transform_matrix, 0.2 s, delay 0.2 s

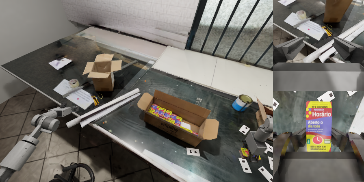R 379 -681 153, -6 -26 -96, -99 16 2, 50. L 689 488 212, 73 1 -68, 1 -100 0, 74. Base. Camera 106 2 1007, 69 0 -73, 1 -100 0
right matrix: -0.151 -0.987 -0.062 0.379 -0.951 0.162 -0.262 -0.681 0.269 0.019 -0.963 0.153; gripper: 0.050
left matrix: 0.680 0.006 0.733 0.689 0.003 -1.000 0.005 0.488 0.733 -0.001 -0.680 0.212; gripper: 0.074
base: 0.000 0.000 0.000

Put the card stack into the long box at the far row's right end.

right matrix: 0.391 -0.911 0.131 0.468 -0.861 -0.412 -0.298 -0.576 0.326 0.004 -0.945 0.252; gripper: 0.040
left matrix: 0.680 0.007 0.733 0.688 0.004 -1.000 0.006 0.488 0.733 -0.001 -0.680 0.212
base: 0.000 0.000 0.001
